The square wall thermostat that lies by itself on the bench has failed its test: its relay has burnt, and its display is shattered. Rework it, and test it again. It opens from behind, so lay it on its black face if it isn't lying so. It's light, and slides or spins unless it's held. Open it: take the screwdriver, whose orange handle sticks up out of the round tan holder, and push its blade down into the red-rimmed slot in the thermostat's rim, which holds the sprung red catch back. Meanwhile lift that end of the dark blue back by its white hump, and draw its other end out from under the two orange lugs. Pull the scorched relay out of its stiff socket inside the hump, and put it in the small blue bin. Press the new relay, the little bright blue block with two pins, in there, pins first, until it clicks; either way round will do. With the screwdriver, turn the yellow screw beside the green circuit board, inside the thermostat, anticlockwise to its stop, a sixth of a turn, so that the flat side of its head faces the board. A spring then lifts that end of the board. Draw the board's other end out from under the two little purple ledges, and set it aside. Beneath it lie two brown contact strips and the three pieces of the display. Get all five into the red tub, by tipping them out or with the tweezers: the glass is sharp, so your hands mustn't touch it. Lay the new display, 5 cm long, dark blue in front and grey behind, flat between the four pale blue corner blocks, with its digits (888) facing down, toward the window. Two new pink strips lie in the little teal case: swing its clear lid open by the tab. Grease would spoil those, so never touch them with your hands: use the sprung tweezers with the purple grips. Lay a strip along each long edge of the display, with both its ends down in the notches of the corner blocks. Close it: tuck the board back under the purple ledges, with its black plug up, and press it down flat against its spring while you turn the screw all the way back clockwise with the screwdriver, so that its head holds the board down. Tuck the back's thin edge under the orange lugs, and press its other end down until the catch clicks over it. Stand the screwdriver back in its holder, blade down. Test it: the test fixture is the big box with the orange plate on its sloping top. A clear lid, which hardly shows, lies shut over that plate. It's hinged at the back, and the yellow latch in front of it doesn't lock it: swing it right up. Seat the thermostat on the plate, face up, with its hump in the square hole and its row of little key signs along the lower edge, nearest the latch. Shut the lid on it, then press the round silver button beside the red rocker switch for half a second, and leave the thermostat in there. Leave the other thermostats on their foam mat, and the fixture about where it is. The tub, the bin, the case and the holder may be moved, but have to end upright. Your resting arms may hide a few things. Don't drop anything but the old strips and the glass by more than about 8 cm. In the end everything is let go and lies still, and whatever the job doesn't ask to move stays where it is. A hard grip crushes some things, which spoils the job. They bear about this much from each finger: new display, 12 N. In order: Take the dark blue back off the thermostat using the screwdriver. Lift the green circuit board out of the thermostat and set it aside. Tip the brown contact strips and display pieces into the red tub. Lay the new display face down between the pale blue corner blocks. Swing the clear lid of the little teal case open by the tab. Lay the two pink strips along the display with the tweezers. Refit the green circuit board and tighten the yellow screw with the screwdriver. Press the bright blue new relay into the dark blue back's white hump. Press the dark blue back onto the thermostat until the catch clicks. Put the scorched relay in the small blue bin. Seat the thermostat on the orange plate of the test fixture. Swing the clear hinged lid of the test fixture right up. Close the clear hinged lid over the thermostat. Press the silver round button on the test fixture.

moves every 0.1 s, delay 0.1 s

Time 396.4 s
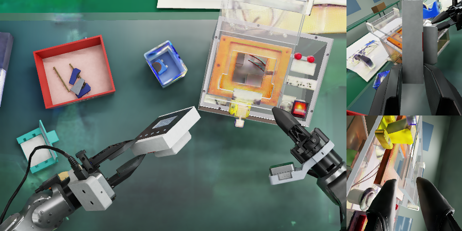C581 R548685283434509574475404489022e568665208 L490671265581510557551536422022e422660207

R496456491484496512500
R496451493484497514500
R497449497484498515500
R498447500484499516500
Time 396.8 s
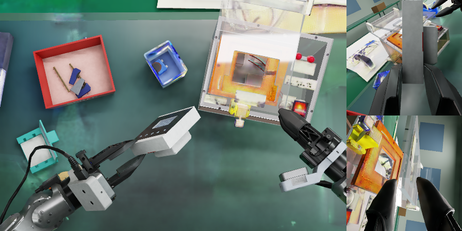C581 R548674280430518570485402510022e572657206 L490671265581510557551536422022e422660207

R499447504484499516500
R500448507484501517500
R501451511483502517500 L512489510511499508490
R502452514482503517500 L524477519522499517490
